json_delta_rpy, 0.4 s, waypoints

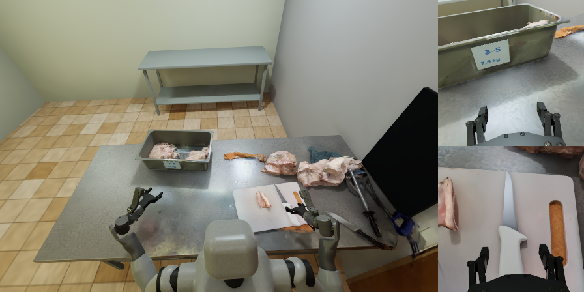R 361 -393 86, 71 16 -69, 22 -98 0, 72. L 471 423 146, 88 -38 -29, -40 -92 -1, 72. Camera -113 27 1123, 69 0 -72, -4 -100 -3

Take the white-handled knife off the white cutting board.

{"right": {"position": {"x": -1.1, "y": 0.1, "z": -51.8}, "rotation": {"roll": 0.0, "pitch": -0.1, "yaw": 0.0}}}
